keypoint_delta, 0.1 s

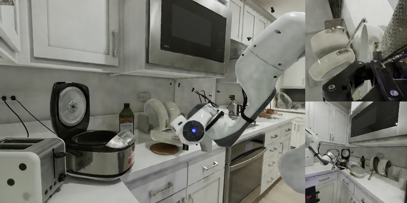R 184 260 793, 15 37 92, -14 93 -35, 13. Camera 385, 0 8 100, 100 -2 0

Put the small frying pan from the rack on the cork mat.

R485520492500457505508436522
